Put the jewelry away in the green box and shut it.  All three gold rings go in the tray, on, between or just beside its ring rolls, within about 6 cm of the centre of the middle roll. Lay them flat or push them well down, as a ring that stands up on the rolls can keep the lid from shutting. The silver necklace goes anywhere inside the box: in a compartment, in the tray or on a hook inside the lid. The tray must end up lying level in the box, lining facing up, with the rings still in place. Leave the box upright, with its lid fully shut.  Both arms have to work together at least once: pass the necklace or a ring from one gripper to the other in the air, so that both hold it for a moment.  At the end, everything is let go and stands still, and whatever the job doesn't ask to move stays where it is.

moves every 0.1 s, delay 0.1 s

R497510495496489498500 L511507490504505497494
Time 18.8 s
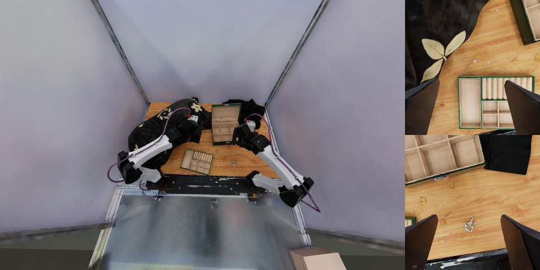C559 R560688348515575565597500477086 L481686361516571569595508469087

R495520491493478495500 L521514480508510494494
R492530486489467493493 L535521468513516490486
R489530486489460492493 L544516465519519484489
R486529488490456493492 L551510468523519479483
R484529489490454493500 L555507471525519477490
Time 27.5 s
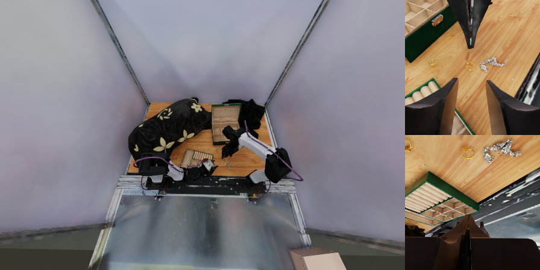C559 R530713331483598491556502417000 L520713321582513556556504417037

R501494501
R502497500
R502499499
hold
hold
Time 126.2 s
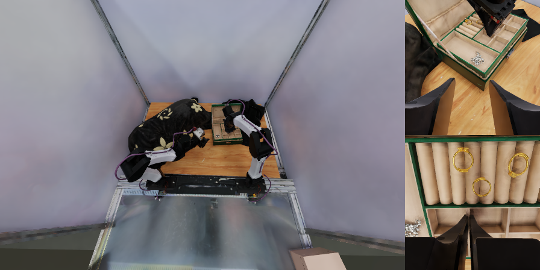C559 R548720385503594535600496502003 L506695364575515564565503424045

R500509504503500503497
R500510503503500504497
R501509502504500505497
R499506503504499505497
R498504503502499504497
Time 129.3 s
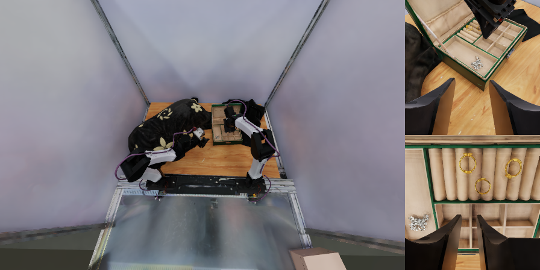C559 R547718387497591541600501503025 L506695364575515564565503424045

R546451515519479511506
R550456520524473514510
R547464522527468515506
R535469527528464515510
R525468531529462515506
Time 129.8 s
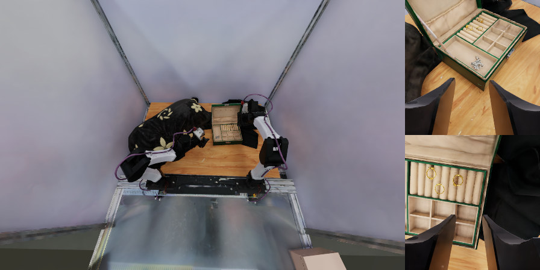C559 R573702395475577559596513524040 L506695364575515564565503424045

R512467535531461516510
R504466541532461516506
R495463546533461517510
R491460547534462517506
R489459545533464517509
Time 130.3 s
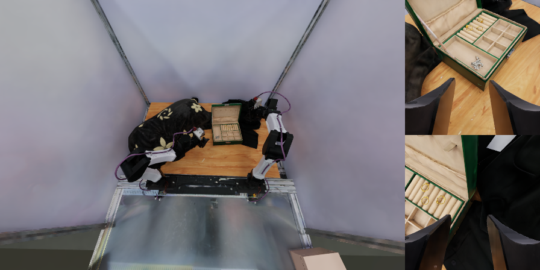C559 R582696408444552564580516558052 L506695364575515564565503424045

R489461540531466517505
R489470523522475513500
R489478507514483509500
R488485495507489506500
R490486494505492504500
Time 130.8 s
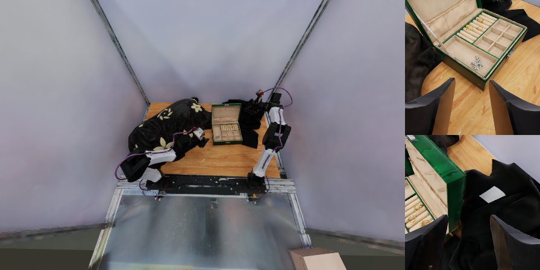C559 R582688422421526556559506580059 L506695364575515564565503424045

R493488496504494503500
R494490496502496503500
R495494496501497503500
R496497497
R498499498
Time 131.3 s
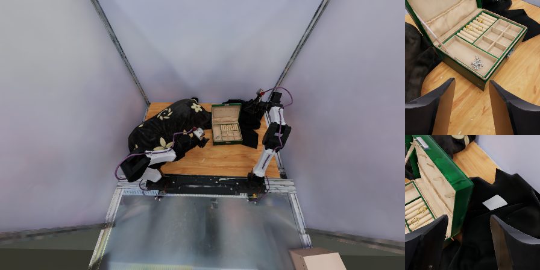C559 R580686421418522553555504583059 L506695364575515564565503424045

hold
hold
hold
R488504506
R477507513
R466512520500500498500
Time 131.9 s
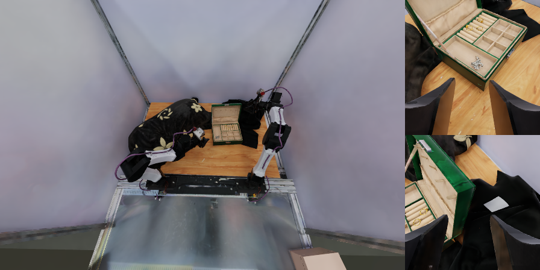C559 R579685422418521553555505584059 L506695364575515564565503424045

R458515526
R467513517504503493500
R481515506507506490500
R499513486513508484493
R509498470521509478493
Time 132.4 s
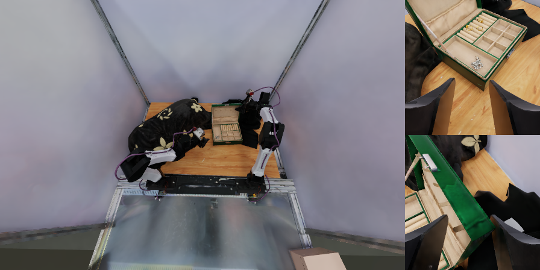C559 R564693424417525550552502585058 L506695364575515564565503424045

R512483459529508473491
R512479456534506470500
R514489458535506469494
R515503461533506469500
R516516464531507469500
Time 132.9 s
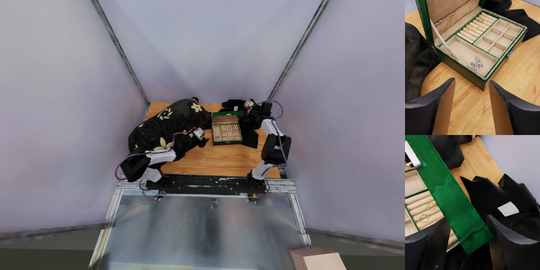C559 R566689405426530561551466579048 L506695364575515564565503424045

R517520466531507469500
R518520471531507470500
R518517476530507471500
R517514482529507473500
R517513485528507474500
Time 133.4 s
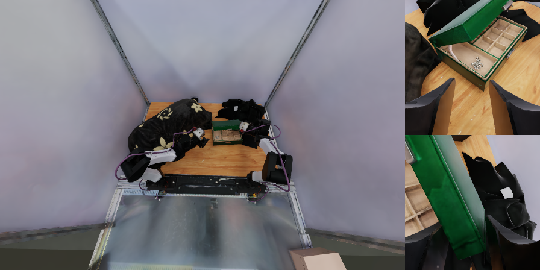C559 R568702386438532572536431562047 L506695364575515564565503424045

R516513488527507476500
R516511490526507477500
R515508494524506479495
R515503497523506481495
R514499500521506483500
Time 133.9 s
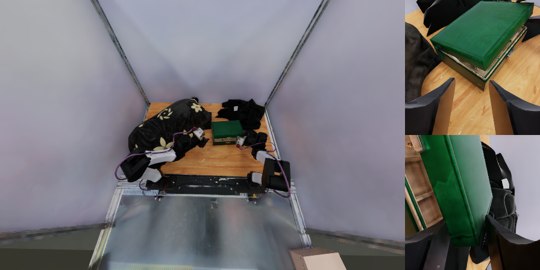C559 R571712378446529579521414546043 L506695364575515564565503424045

R513500500519506485500
R512503500517506486500
R512504499516506487500
R511498502514506489500
R511491504512505491500
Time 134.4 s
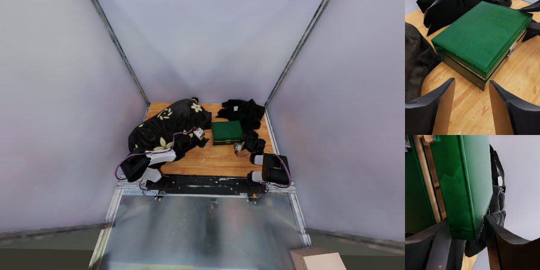C559 R572716376450526583511407536042 L506695364575515564565503424045

R510491504509505494500
R510492504507505495500
R508494503505505496500
R508496503504505496500
R507497502503505497500
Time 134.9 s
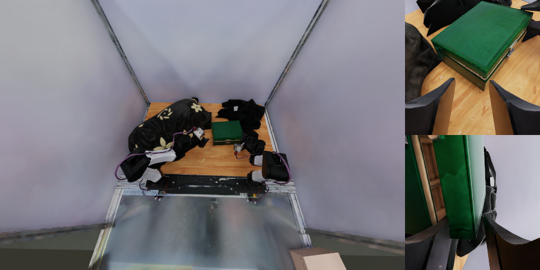C559 R572714376451522584507405529042 L506695364575515564565503424045

R506498502502504498500
R504499501501503499500
R502500501
hold
R499502499
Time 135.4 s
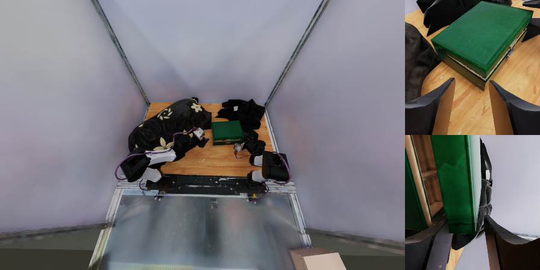C559 R575713377456521587506404526042 L506695364575515564565503424045

R499502499
R498502499
R498501499
R498501499
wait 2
R504501498
R510500497
R514500495
R516500494
R516497493
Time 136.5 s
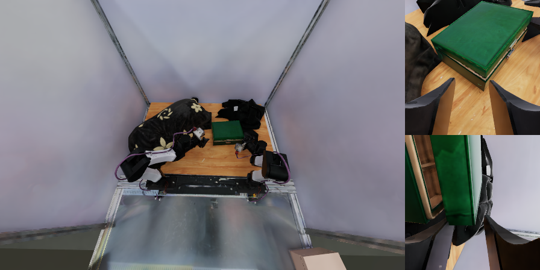C559 R579714376457521588507404526042 L506695364575515564565503424045

R515494492500497500500
R517490491499496501500
R518487491498495501500
R512490494498495502500
R503493497498494502500
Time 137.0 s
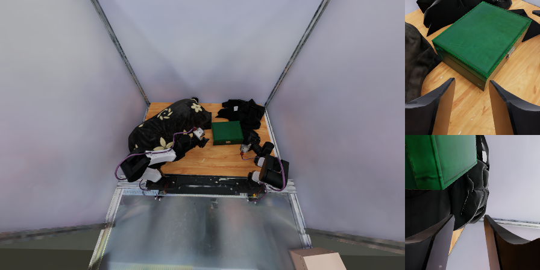C559 R587710373460520589506403524042 L506695364575515564565503424045

R495501498496494503500
R495502499496495503500
R496499501498496502500
R498496502500497501500
R499495502
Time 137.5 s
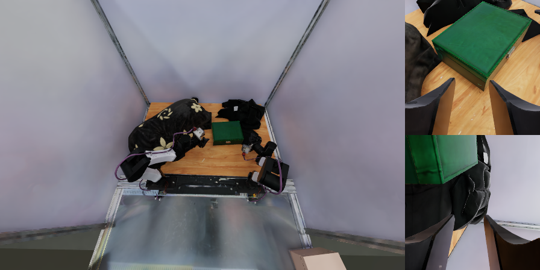C559 R587710372456521587506404526042 L506695364575515564565503424045

R499497501
hold
hold
hold
hold
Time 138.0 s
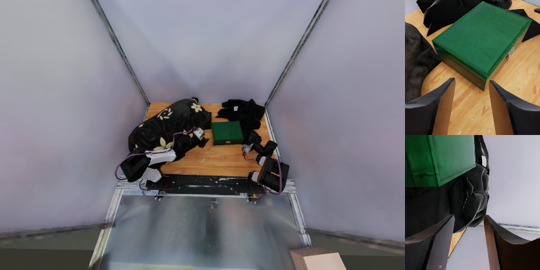C559 R587710373454521587506404526042 L506695364575515564565503424045

hold
hold
hold
hold
hold
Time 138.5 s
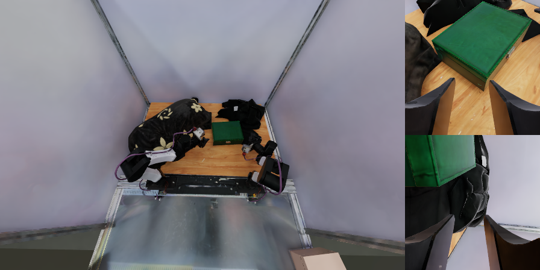C559 R587709373454521587506404526042 L506695364575515564565503424045

hold
hold
hold
hold
hold
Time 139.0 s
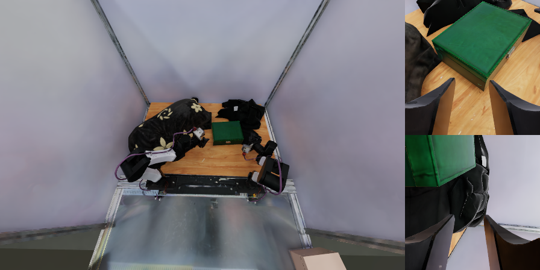C559 R587709373454521587506404526042 L506695364575515564565503424045

done
